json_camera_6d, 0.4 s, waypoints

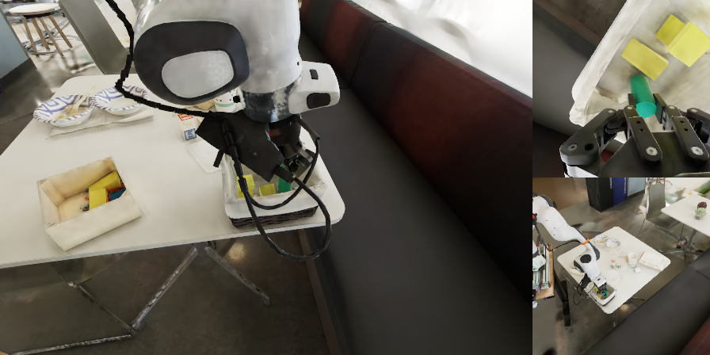R 37 -11 502, 17 57 81, -72 -49 50, 29. Camera 408, 2 -72 -69
{"arm": {"position": [0.037, -0.011, 0.502], "rotation": [-0.679, 0.659, -0.325, -0.715, -0.492, 0.496], "gripper": 0.029}}

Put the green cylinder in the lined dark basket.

{"arm": {"position": [0.040, -0.012, 0.507], "rotation": [-0.671, 0.666, -0.327, -0.724, -0.491, 0.485], "gripper": 0.000}}
